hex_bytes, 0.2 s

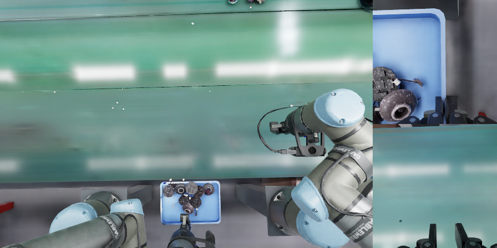R 296 757 122, 0 100 -1, -100 0 -2, 25. L -12 855 -184, 9 98 20, 2 19 -98, 6. Camera 862, -2 98 19, 100 2 0

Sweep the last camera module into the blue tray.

800800800800800800B918207B76DB800800800FFF
